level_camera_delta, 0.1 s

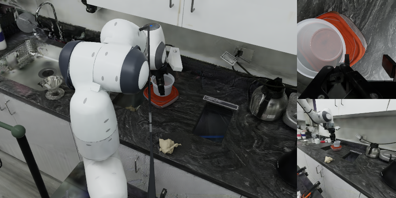R 67 837 965, 17 98 8, 4 7 -100, 60. Camera 986, 0 68 73, 100 0 0

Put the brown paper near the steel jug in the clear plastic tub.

R504509448499496498528
